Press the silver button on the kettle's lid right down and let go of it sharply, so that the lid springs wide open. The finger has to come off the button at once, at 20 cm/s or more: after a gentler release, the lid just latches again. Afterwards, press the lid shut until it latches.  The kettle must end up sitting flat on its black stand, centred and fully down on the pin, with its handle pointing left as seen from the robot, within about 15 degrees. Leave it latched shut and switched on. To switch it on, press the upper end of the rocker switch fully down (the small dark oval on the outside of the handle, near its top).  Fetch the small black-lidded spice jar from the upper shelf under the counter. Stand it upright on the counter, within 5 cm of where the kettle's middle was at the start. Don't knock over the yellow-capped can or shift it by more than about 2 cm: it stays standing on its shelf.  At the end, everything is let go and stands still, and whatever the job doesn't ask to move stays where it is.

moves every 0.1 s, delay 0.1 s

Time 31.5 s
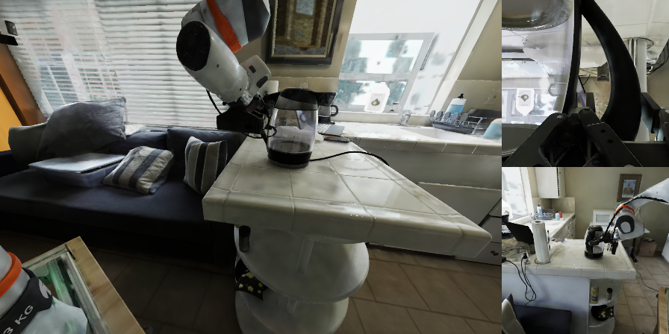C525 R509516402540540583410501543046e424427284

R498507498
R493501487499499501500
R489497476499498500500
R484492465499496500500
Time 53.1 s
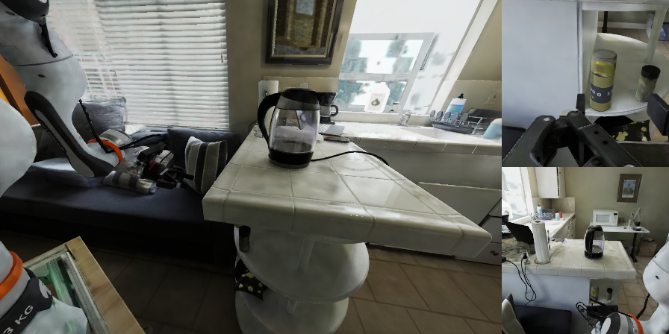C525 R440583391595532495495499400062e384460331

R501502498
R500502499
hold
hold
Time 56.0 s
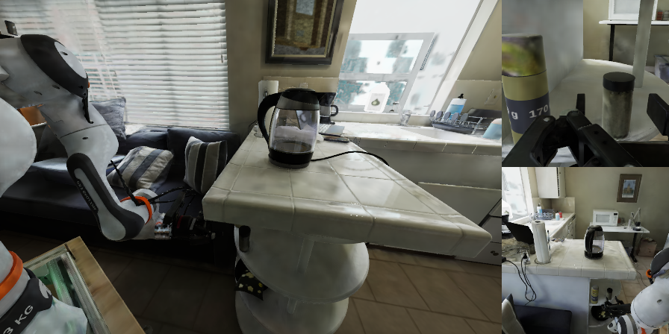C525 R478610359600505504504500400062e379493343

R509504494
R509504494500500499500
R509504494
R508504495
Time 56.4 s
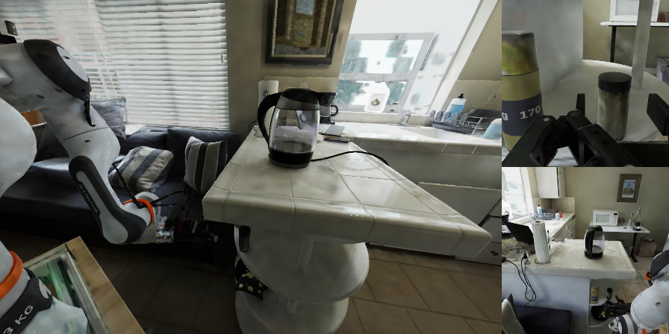C525 R480611357600504505505499400062e379495344

R506503496
R504502498
R503502499
R502501500
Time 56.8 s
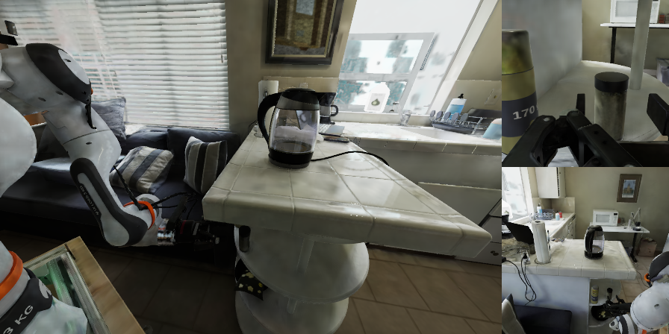C525 R481611356600503506506499400062e379496344

R502501500
R502501500
R502502500
R502502500
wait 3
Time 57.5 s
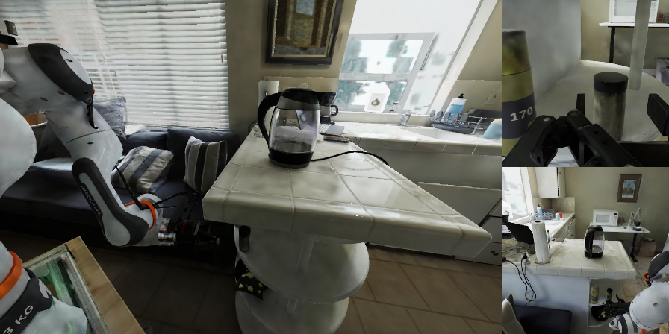C525 R482611356600504505505499400062e380496344

hold
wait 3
R505499499500499500500
R512498499500498500500
R520498498500497500500
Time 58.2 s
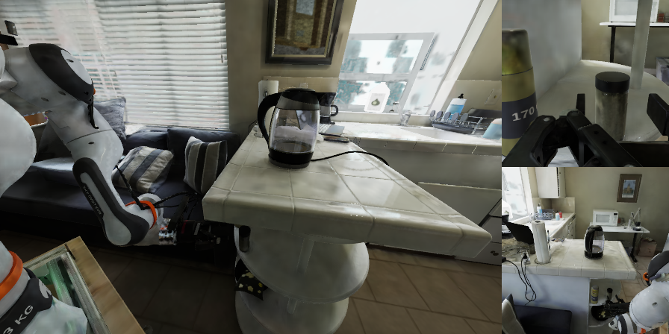C525 R483612356600504506506499400062e380496345

R527497498500497499500
R522497497
R520497498
R517498499501498500500
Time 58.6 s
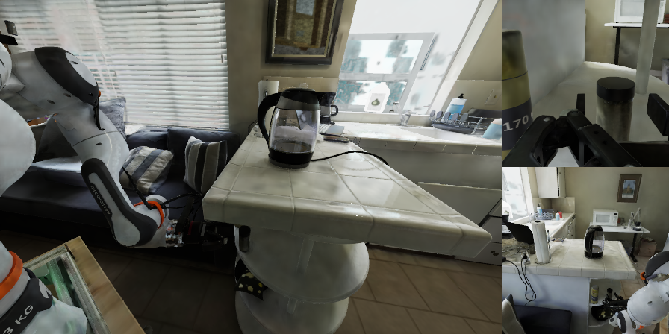C525 R489612356600503508508499400062e382498346

R516497501
R512497501
R511497500500499500500
R511497500
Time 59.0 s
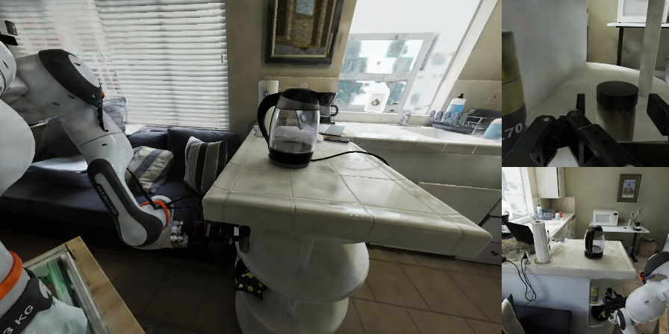C525 R493612356599504510510499400062e383499346

R511497500500498500500
R512497500
R513497500
R511497500
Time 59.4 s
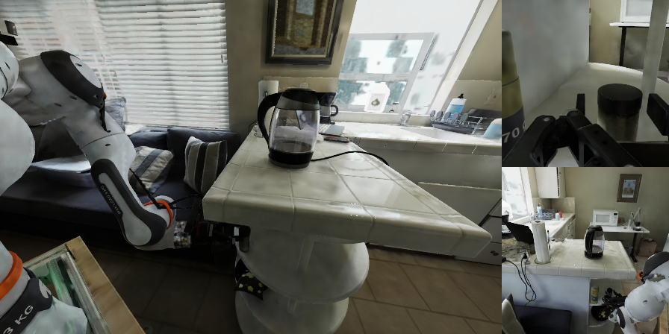C525 R495612357599504511511499401062e384500347

R508497500
R505497500
R503498501
R502498501
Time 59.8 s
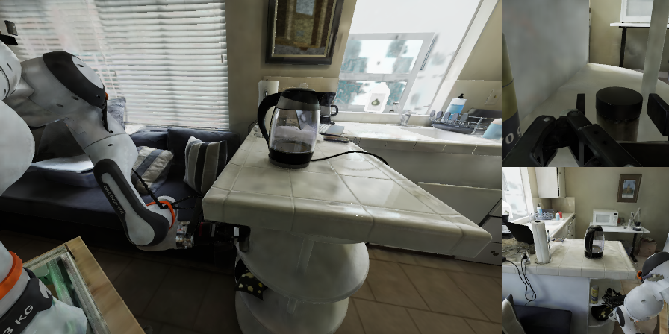C525 R497612356599504511511499401062e385500347

R502498501
R501498501
hold
hold
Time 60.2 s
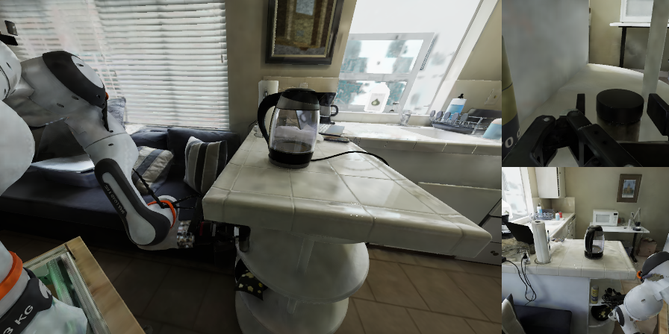C525 R497611356599504511511499401062e385500347

hold
hold
R499499500500499500460
R499499500500499500460
R499499500500499500460
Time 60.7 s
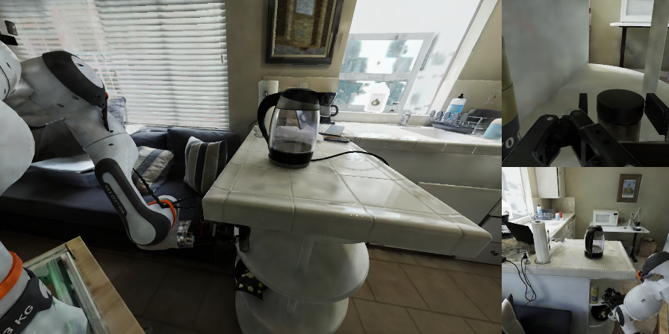C525 R497611357599504511511499401048e384500347

R500499499500499499460
R500499499500500499460
R500499499500500500460
R500499499500500500460
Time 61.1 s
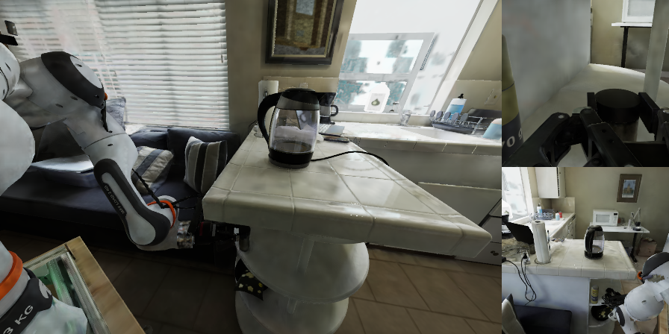C525 R497611357599504512512499401044e384500347

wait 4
R493494500500501500490
R486489499500502500490
R472486498500506500490
R459484496500511500490
R457484495500512500490
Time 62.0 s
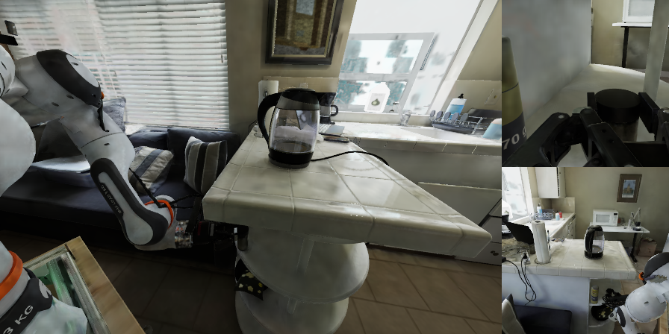C525 R493610357599504510510500401044e382498346

R454478499499512499490
R455473501498512498490
R457470502498513498490
R453461508498513498490
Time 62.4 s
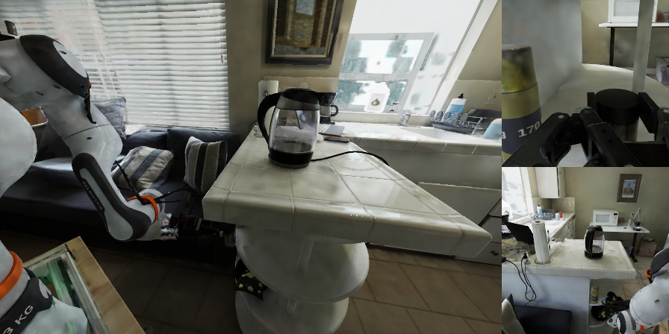C525 R481606358600503502502501400044e379491343

R449453514498513497490
R451443519498512498490
R454436522497511498490
R466430522497509500490
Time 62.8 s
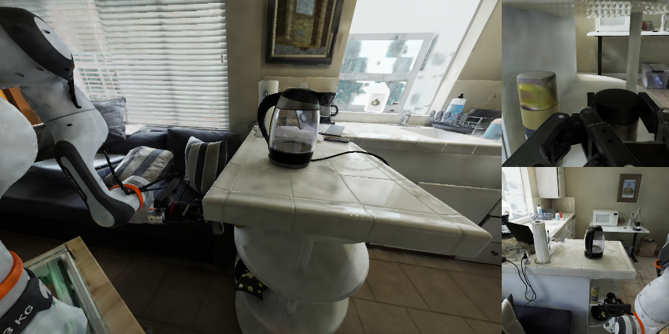C525 R468593365600500495495502400044e378480339

R476426521497506501490
R488424520498505502490
R497421518498504502490
R502419518497502502490
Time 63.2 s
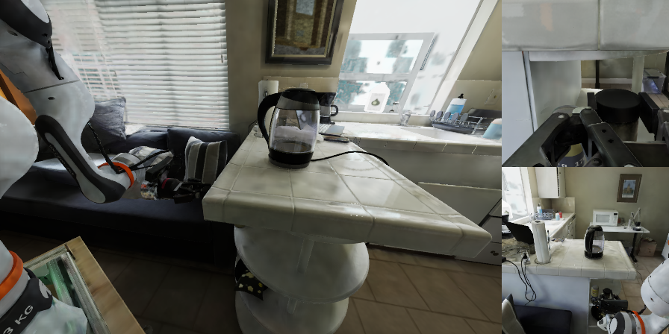C525 R463574375600500492492502400044e380465332

R503419520497500503490
R503419520497499503490
R502419520497499503490
R502420520497499503490
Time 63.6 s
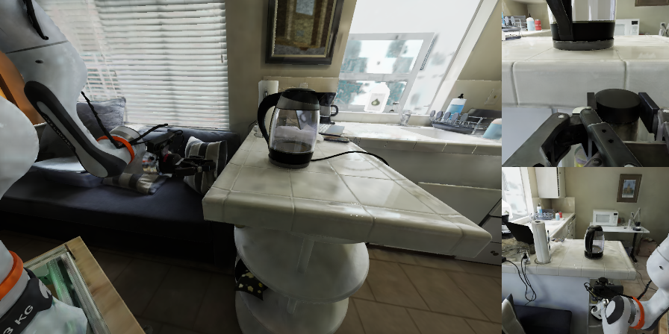C525 R465553383600501494494502400044e387452324

R502420520497499502490
R507423523497499502490
R511425525497499502490
R518439527497500502490
